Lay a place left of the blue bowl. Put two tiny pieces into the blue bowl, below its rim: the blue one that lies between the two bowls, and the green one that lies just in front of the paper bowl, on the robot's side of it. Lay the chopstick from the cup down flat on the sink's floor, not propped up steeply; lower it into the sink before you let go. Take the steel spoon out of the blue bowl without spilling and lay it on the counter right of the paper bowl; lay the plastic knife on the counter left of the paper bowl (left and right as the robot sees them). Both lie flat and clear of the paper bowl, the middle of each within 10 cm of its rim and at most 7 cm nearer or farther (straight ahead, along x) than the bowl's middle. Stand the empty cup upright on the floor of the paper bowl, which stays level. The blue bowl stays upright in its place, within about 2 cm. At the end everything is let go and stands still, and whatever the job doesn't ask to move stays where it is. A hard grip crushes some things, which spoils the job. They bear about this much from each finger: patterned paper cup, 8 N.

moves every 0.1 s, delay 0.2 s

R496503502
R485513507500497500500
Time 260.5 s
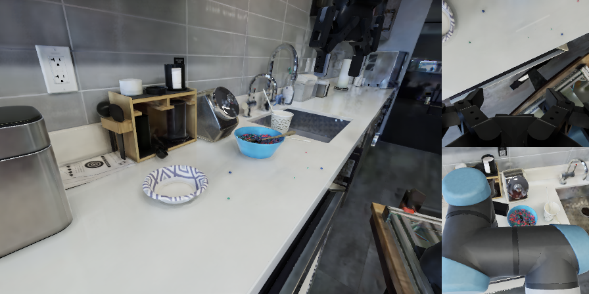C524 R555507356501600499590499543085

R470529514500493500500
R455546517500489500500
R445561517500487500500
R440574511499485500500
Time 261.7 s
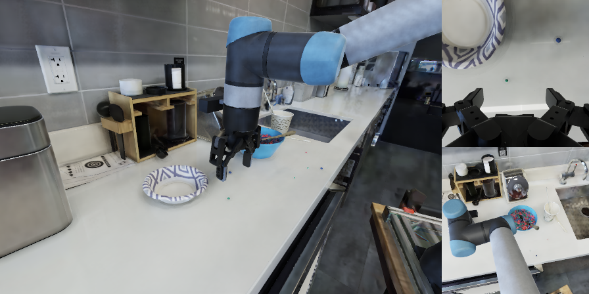C524 R511566357500600501566500575085

R501507497
R503504498
R503504498
R503503498
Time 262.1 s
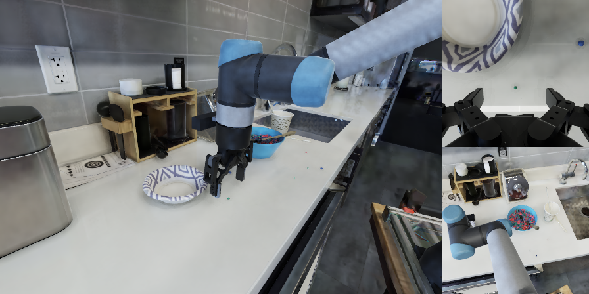C524 R509572355500600500564500577085

R502503498
R501502499
R501502499
hold
hold
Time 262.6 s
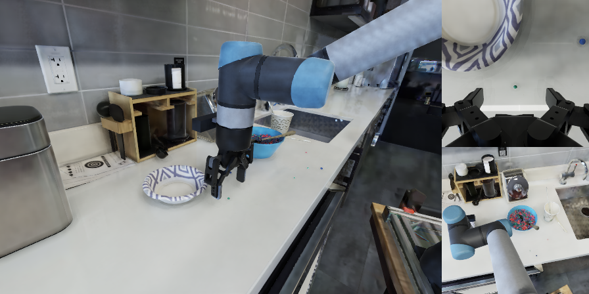C524 R509573355500600500563500577085

hold
hold
R500501500500500500460
R500502500500500500460
R500503500500500500460
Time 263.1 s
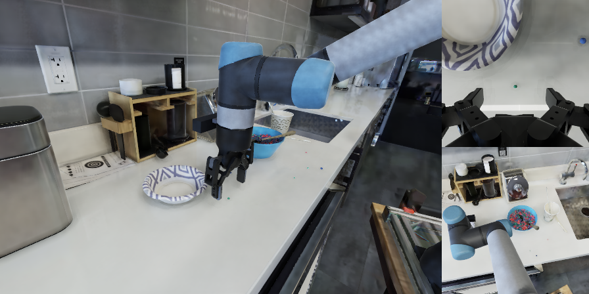C524 R509573354500600500563500577085

R500503500500500500460
R500503500500500500466
R501503500500500500477
R501503501500500500490
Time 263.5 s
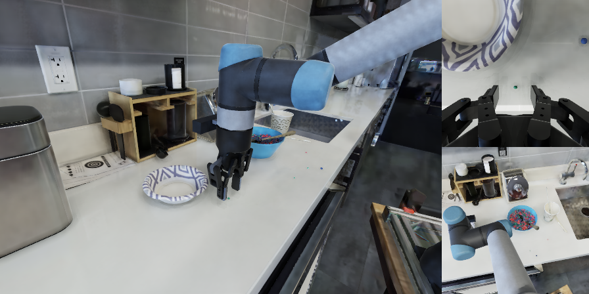C524 R509574354500600500563500577038

R501503501
R500503501
R500503500
R500503500
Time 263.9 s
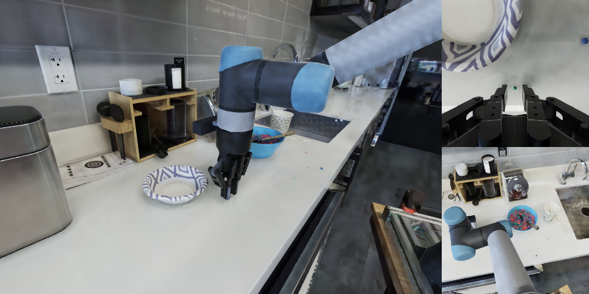C524 R509575355500600500563500577022

R500503500
R501503500
R501502500
R501502500
